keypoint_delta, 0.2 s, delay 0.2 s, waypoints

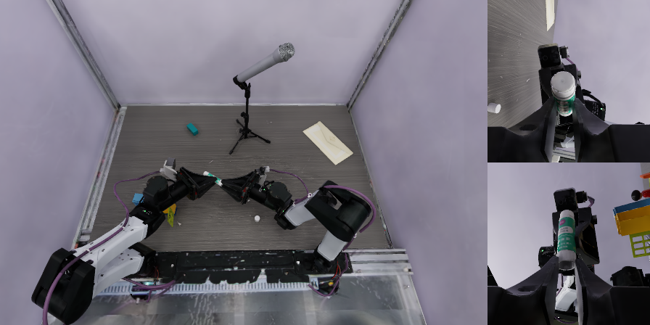R -45 777 378, -87 -3 50, -20 93 -29, 18. L -91 771 387, 71 19 68, 13 -98 14, 19. Camera 951, 2 86 51, 100 -2 0

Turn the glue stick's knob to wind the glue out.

R500502499503478506497529496 L500500500498519497503483502
